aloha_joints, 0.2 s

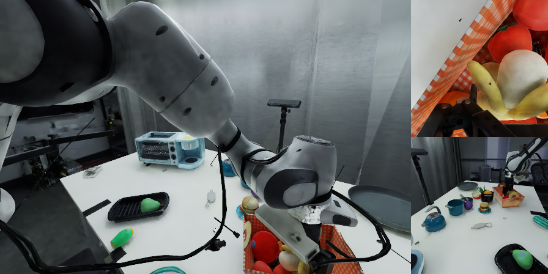R joints -33 31 0 -108 0 139 -8, 530 -346 52, -1 0 -100, 42 91 -1, 73. Camera 144 -400 515, 71 65 -29, 66 -75 -7
[-0.571, 0.538, -0.006, -1.890, 0.001, 2.432, -0.139, 0.82]

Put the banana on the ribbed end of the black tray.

[-0.571, 0.527, -0.005, -1.906, 0.002, 2.436, -0.138, 0.82]
